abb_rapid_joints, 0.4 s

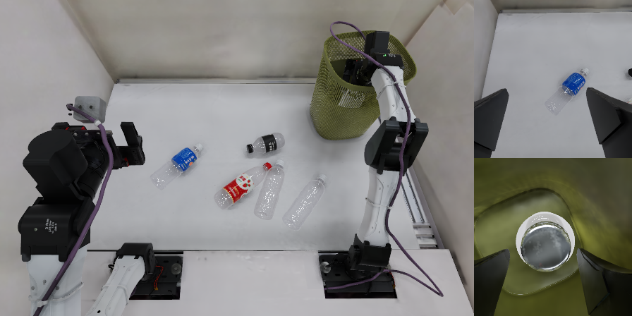R joints -7 139 140 -54 9 5, 575 -393 136, 57 -22 -79, -28 -96 7, 77. L joints -1 40 69 -45 -1 0, 228 306 356, 96 1 -28, 1 -100 0, 89. Camera -110 41 852, 50 0 -87, -1 -100 0
T_ROB_R: MoveAbsJ [-6.5,138.6,139.7,-53.8,8.9,5.3], vmax, fine, tool0;
T_ROB_R: g_MoveTo 76.7;
T_ROB_L: MoveAbsJ [-0.9,39.8,69.0,-44.7,-1.4,-0.1], vmax, fine, tool0;
T_ROB_L: g_MoveTo 89.1;

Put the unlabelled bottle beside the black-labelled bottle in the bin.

T_ROB_R: MoveAbsJ [-5.7,134.3,141.0,-55.0,9.4,4.5], vmax, fine, tool0;
T_ROB_R: g_MoveTo 77.1;
